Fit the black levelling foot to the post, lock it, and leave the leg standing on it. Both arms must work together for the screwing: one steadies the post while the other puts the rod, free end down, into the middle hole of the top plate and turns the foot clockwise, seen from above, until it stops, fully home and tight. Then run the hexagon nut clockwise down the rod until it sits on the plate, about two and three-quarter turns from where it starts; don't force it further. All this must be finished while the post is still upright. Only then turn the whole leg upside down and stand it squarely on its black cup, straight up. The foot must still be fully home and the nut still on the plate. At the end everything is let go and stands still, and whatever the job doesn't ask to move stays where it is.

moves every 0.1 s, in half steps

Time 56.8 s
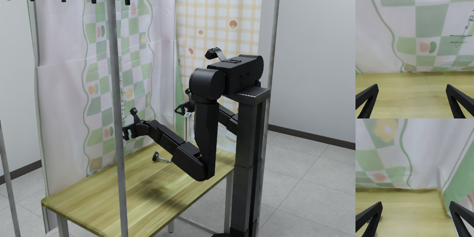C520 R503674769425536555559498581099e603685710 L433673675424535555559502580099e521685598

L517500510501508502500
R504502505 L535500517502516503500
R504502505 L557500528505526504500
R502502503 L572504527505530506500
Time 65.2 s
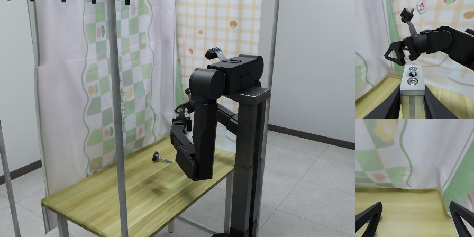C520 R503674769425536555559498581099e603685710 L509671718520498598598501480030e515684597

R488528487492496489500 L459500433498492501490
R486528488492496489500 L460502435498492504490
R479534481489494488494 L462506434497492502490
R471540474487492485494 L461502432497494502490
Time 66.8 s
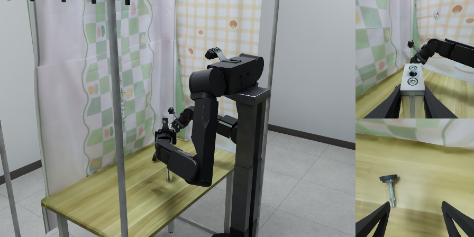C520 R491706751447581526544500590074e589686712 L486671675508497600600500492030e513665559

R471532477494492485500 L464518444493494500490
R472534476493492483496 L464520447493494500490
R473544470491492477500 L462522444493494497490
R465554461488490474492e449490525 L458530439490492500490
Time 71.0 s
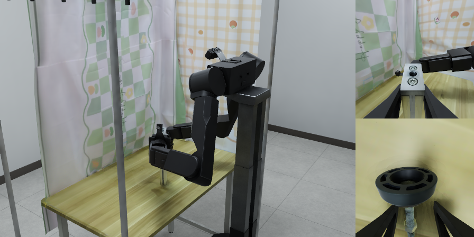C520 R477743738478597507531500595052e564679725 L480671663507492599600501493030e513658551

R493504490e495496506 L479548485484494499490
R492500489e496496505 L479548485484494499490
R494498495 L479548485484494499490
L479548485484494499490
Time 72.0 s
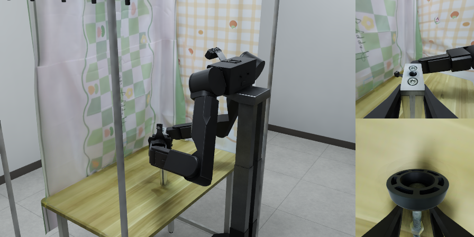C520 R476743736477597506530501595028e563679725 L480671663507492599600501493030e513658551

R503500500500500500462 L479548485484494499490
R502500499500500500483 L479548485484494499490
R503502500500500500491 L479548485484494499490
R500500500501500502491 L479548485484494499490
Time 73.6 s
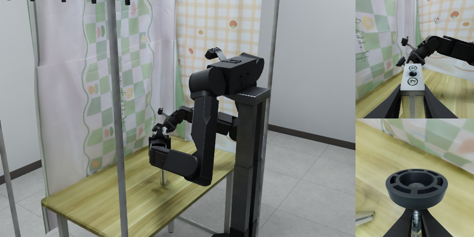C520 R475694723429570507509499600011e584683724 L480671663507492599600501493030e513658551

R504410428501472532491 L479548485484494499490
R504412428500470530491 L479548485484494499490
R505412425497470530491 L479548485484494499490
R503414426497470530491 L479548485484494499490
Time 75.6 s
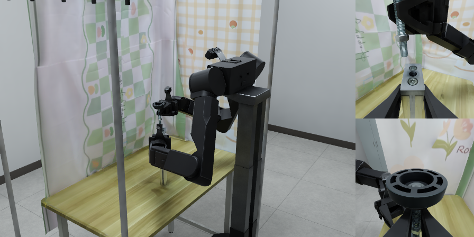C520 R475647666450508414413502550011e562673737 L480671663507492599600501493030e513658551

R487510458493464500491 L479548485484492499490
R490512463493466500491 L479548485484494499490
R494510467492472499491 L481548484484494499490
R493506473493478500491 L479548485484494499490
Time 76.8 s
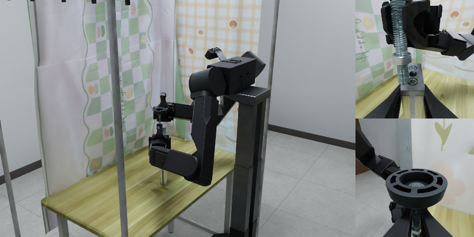C520 R477650656483500402402500517011e548667737 L480671663507492599600502493030e513658551

R498488494 L479548485484494499490
R496488495 L479548485484494499490
R498484494 L479548485484494499490
R500484493 L479548485484494499490
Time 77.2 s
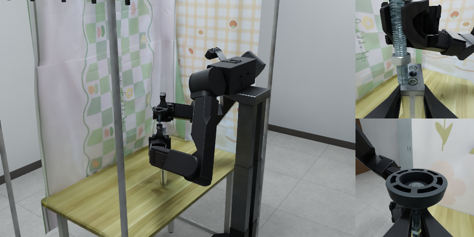C520 R477650655483500401401501517011e547666737 L480671663507492599600502493030e513658551

R500488493 L479548485484494499490
R499494496 L479548485484494499490
R500496497 L479548485484494499490
L479548485484494499490
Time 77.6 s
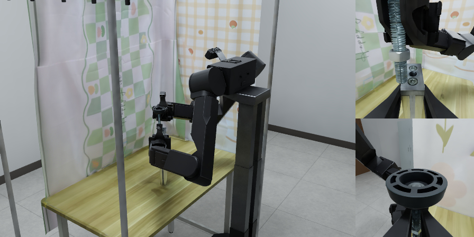C520 R477649655484500401401500516011e547666737 L480671663507492599600502493030e513658551

L479548485484494499490
L479548485484494499490
R500498507500502500491 L482542489486494498490
R503496515 L484538492486494498490
R504496526501504502491 L489530498489496498490
R504496536503508500491 L495520504490498500490
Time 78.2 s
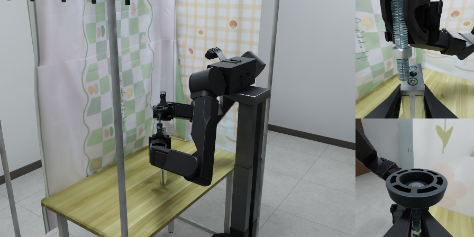C520 R478649656484499401401501516011e547666738 L480671663507493599600501493030e513658551

R506496542503508500491 L497516512489498498490
R509492543501506502491 L497514517489500498490
R505490544501508502491 L501514519489500498490
R505490544501508502491 L501512522489500498490
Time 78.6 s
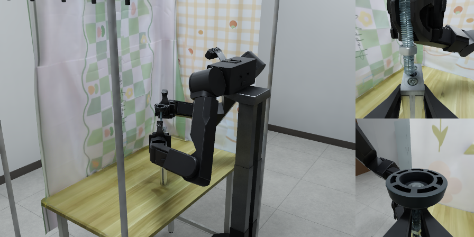C520 R479648662480500402402502520011e551665742 L480671667506498600600501494030e511659553

R505490544500508503491 L500512524490500500490
R505490541501508502491 L500512524490502500490
R502492530501506502491 L499514516492500499490
R504494526 L497514512493498497490
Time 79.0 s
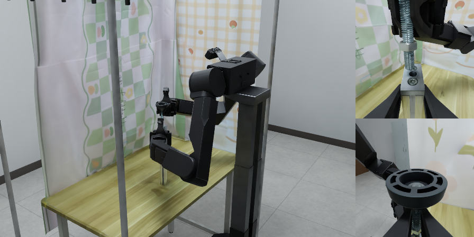C520 R480647668477500403403502523011e554665746 L481671671507502600600501493030e510661555

R500492524501506502491 L497514512493498497490
R501492529501506502491 L497512512492500499490
R503494528500506503491 L498512511492500499490
R502494526 L497512510493500500490
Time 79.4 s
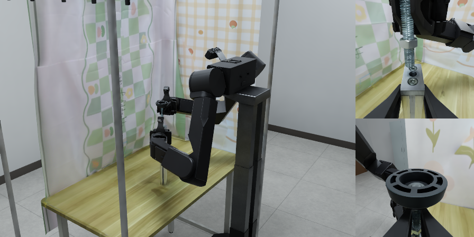C520 R479646671475500403403502525011e555664747 L481671673507505600600501492030e509662556

R503494525 L497512510494500499490
R505496521501504502491 L496512508494498499490
R503496518 L494512505
R502496513 L494512502
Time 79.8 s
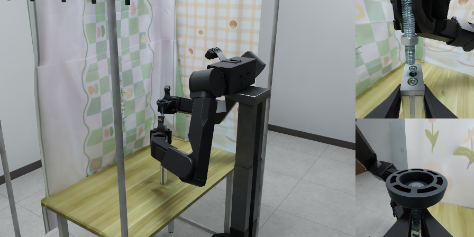C520 R480646672475500403403501525011e557664748 L481671674507506600600501493030e508662557

R500498510 L496512501
R500498510 L496512501
R500498510 L496512501
R500498510 L496512501
R500500507 L496512501
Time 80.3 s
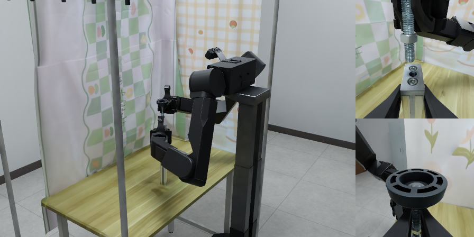C520 R480645673474500403403501526011e557664749 L481671674507506600600501493030e508662557

R501500504 L496512501
L496512501
L496512501
L496512501
L496512501
L496512501496500498521
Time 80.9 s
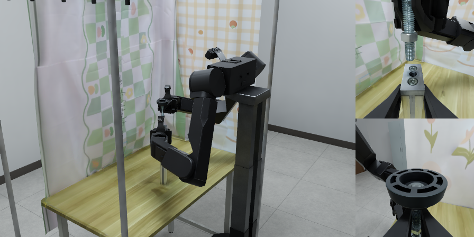C520 R480645674474500404404500526011e557664749 L481671674507506600600501493031e508662557

L496512501496500498521
L496512501496500498520
L494502499500498500504
L496500501
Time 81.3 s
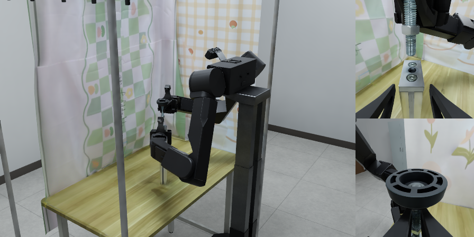C520 R480645674474500404404500526011e557664749 L481673674507508599600500493050e508663557

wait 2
L499502506500500500505
L500506510503500500505
L502514516507500500504
L505522516506500498500
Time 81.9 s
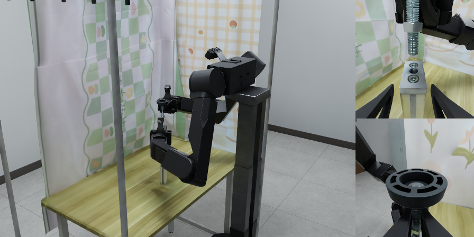C520 R480645674474500404404500526011e557664749 L480674676506505600600501494054e509664559

L504518512
L503512510502500499500
L503510510503500500500
L505512514504500499500
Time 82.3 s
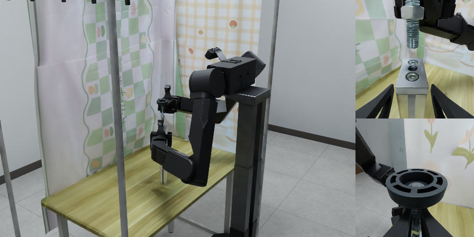C520 R480645674474500404404500526011e557664749 L480676678506502600600500494054e509667562

L504512509
L503512510504500499500
L503512510
L503510508
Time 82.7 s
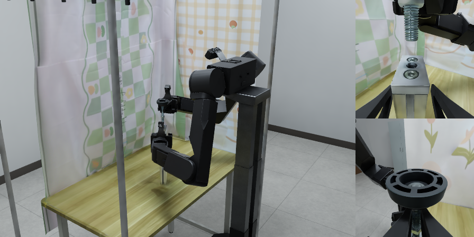C520 R480645674474500404404500526011e557664749 L481678680506500600600500494054e510668564

L502506503
hold
hold
hold
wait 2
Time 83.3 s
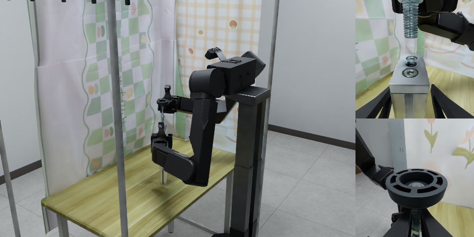C520 R480645674474500404404500526011e557664749 L481679680506500600600500494054e510669564

hold
L501500502500500500460
L500500500500500500460
L500500500500500500460
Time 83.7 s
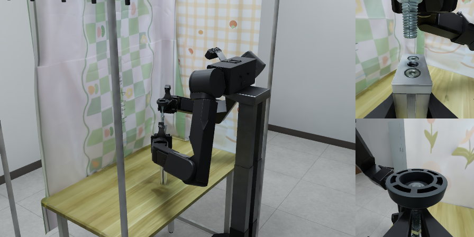C520 R480645674474500404404500526011e557664749 L481679680506500600600500494030e510669564

L500500500500500500471
L500500500500500500471
L502500499500500500471
R502494499 L503488500
R500488497 L504476499501502502490
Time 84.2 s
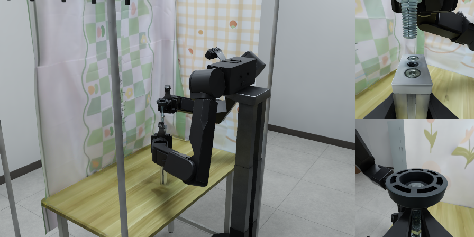C520 R480645674473500404404500527011e557664749 L481679680506501600600500494030e510668564

R499486481500496500491 L503468483
R494488465500492500491 L497462465503500500490
R490486445498490501491 L492466444
R487490431497488500491 L489474431502498503490
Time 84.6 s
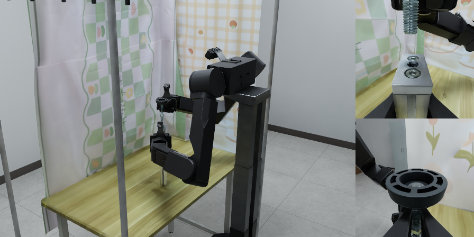C520 R479642668476499403403500524011e554664747 L480677674506501600600499494030e510665560

R487500431499488498491 L488482432501496502490
R486508443500490497491 L491480440
R489508461503494498491 L494478458
R489512468503494498491 L492484469
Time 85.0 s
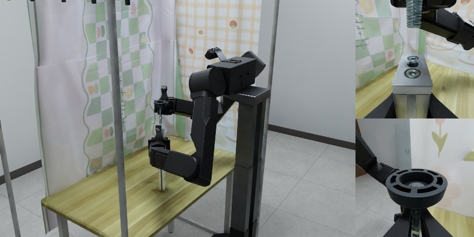C520 R478643659481498402402501519011e548665741 L478677665504502600600498496030e512659552

R492514471502494499491 L492488471504498502490
R492514471 L490498470
R496510478 L494500475
R499514486 L495496486
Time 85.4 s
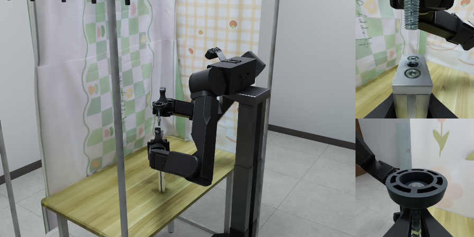C520 R477644657482499402402500518011e546665739 L478679662503501600600498497030e513658551

R501518487 L497494492
R501522487 L498498494
R501522487 L496500495
R502520489500496500491e498500497 L499502496501500502490
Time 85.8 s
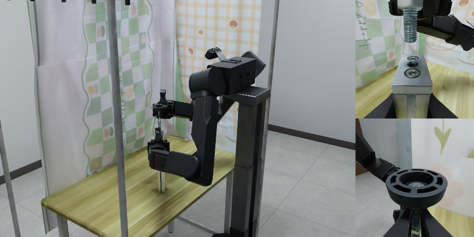C520 R477646656483499401401500517011e547665738 L478679662504500600600499496030e513658551

R502518489e496498498 L499504496
R500514490 L499504496
R500510493 L496502495
R500508493 L496502495
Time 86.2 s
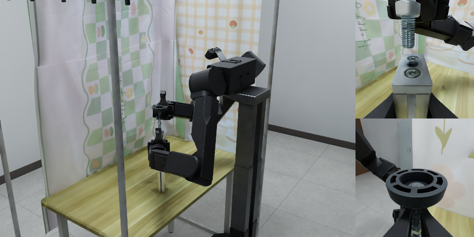C520 R477648656483499401401499517011e547665738 L478679661504500600600499496030e513658551

R500508493 L496502495
R500508493 L496502495
R501504494 L499504496
R499500496 L499504496
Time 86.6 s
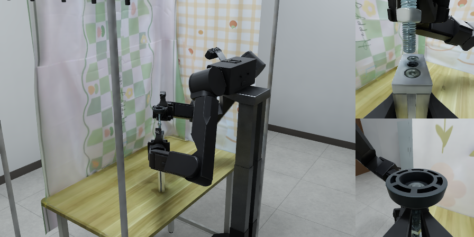C520 R477649655484499401401500516011e546665738 L478679661504500600600499496030e513658551

R499500496 L498502497
hold
hold
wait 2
R502502503
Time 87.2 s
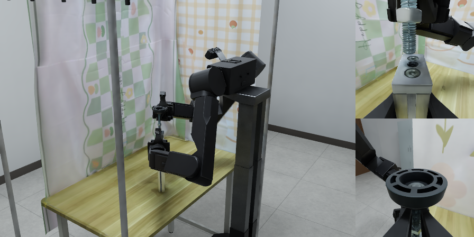C520 R477649655484499401401500516011e546665738 L478679661504499600600499496030e513658551

R504504505
R504508509
R504514512
R503514510
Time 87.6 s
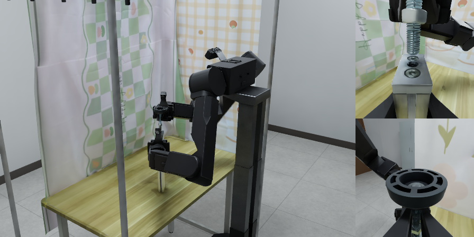C520 R478649655486499401401499514011e546665738 L478679661504499600600499496030e513658551

R500514510
R501516509
R500514507
R502512506
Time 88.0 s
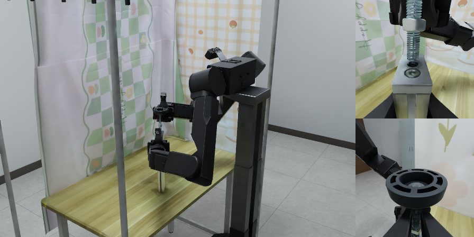C520 R478650655486500401401499514011e546666738 L478679661504499600600499496030e513658551

R502510506
R504508505
R502508506
R502508506
R502506506
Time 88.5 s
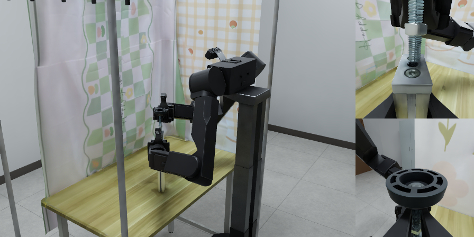C520 R478651655485500401401500515011e547666738 L478679661504499600600499496030e513658551

R501502504
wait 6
R497502500
R497502500
R497502500
R499504498
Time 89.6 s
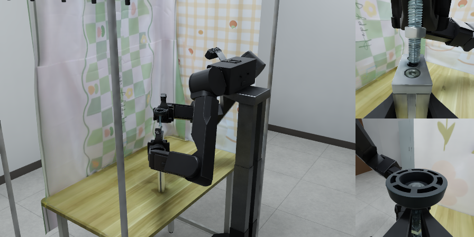C520 R478652656485500401401500515011e548666738 L478679661504499600600499496030e513658551

R499510498
R499512498
R496512498
R496514498
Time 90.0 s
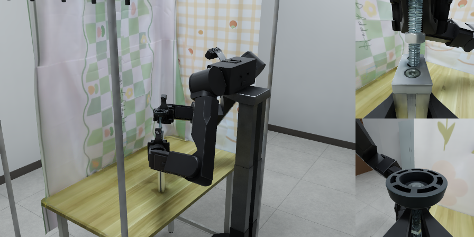C520 R478653656485499401401499515011e548667737 L478679661504499600600499496030e513658551

R496518498
R499520498
R499514498
R499512498
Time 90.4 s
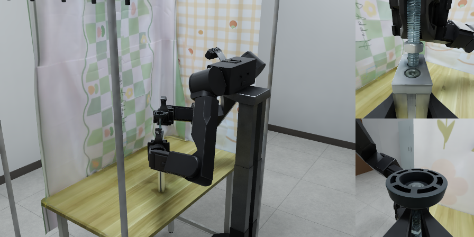C520 R478655656485499401401500515011e549668736 L478679661504499600600499496030e513658551

R499510498
R499510498e497496507
R499508498e497494507
R500506497
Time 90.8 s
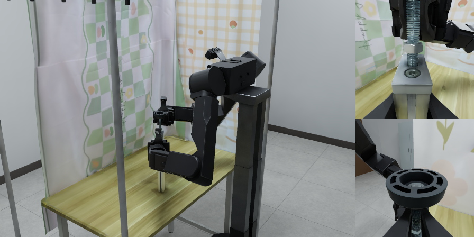C520 R478655656484497401401500516011e549668736 L478679661504499600600499496030e513658551

R500506497
R502506499
hold
hold
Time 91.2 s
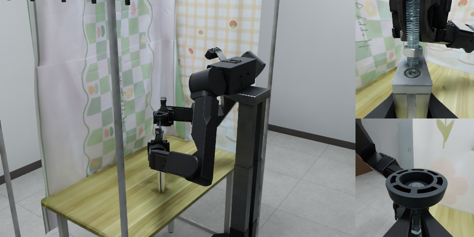C520 R478656656484498401401500516011e549668737 L478679661504499600600499496030e513658551

hold
hold
hold
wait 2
R505488496498508504491
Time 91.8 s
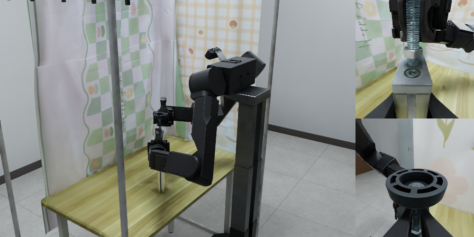C520 R478656656484499401401500516011e550668736 L478679661504499600600499496030e513658551

R514478492497516507491
R517480490494528505491
R517480493491534504491
R514484492491536501491
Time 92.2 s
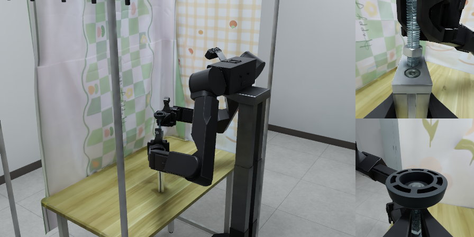C520 R477656656466500406406499534011e558673733 L478679661503499600600500497030e513658551

R513482493492536503491
R511484495492536503491
R509484496491536501491
R505482496491538501491
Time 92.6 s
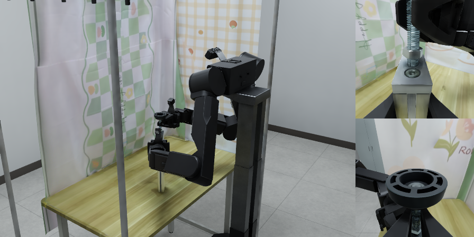C520 R477656656439500420420499561011e571682722 L478679661504499600600499496030e513658551

R505484496491538501491
R505486496491538501491e554524431
R503490498491538501491e549518432
R502494496493536500491
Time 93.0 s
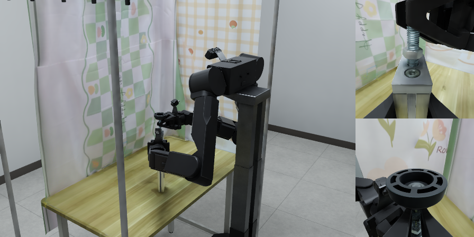C520 R476656657420499440440499580011e581686710 L478679661504499600600500496030e513658551

R500496497493536497491
R500500497493538497491
R499502496493538497491
R499506496492538496491e527500436
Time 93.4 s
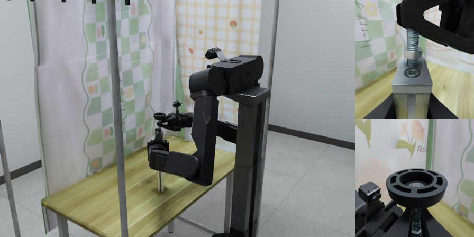C520 R475656658407499464464500593011e588687695 L477679661503499600600500497030e513658551

R499506496493538497491e518498447
R500506493499534498491
R500506493495522496491e506498464 Le498500501
R500506493492508496491e494500502 Le498500501
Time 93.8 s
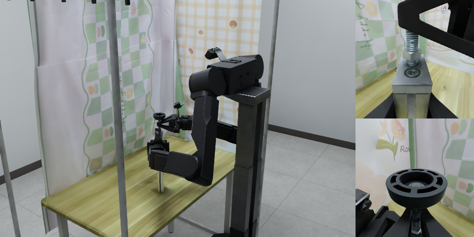C520 R475657658401500484484501599011e591687687 L477679661503499600600500497030e513658551

R496508498499514498491
R498506497502512499535e492500496 Le498500501
R499504498499516498535
R499500498497510500528e490500503 Le498500501
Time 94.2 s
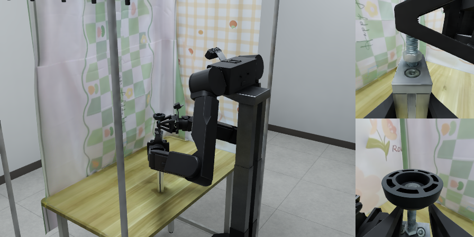C520 R474657661400500495495499600040e589687688 L477679661503499600600500497030e513658551

R501498494497514500508
R500492490500498500500
R500494497502484499500e482502550
R501492502500472497500e473502586
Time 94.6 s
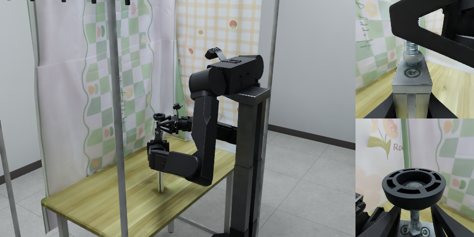C520 R474658659401502490490499599043e586687693 L477679661503499600600500497030e513658551

R500492507505466496500
R500496500502466496500
R498500501501468494500
R497506507503468493500
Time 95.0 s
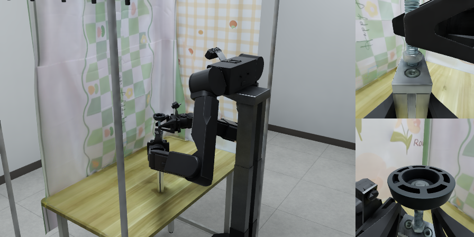C520 R475659657407507463463498593043e581686711 L477679661503499600600500497030e513658551

R495504511503468493500e467480583
R494506512504468492500e464476583
R494508509505468494500
R493512507504468492500
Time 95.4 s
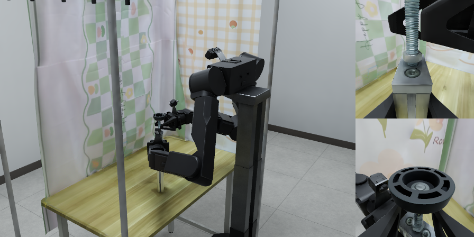C520 R475658656418510443443498582043e574682725 L477679661503499600600500497030e513658551

R491516511505468489500
R488514514504468492500
R488512514504470492500
R488514511506470491500
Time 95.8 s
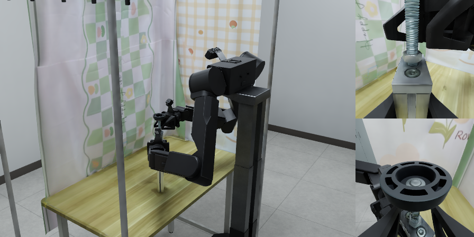C520 R475660657439516423422499562043e564674738 L477679661503499600600500497030e513658551

R492512506504468492500
R492514506504466492500
R494518502506466491500
R491516504506468491500
